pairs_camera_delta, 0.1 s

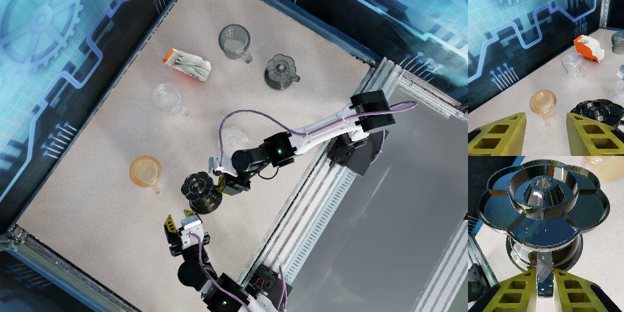R -35 94 1238, -65 53 54, -12 -78 62, 13. L -143 155 1076, -42 -80 43, 90 -31 30, 37. Camera 1394, 1 -15 -99

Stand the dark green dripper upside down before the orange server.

R: position x=-19 y=+11 z=+26 rotation rx=+13.3 ry=-9.2 rz=+2.1 grip=-13 | L: position x=-15 y=+18 z=+19 rotation rx=-5.0 ry=+9.6 rz=-10.1 grip=+1
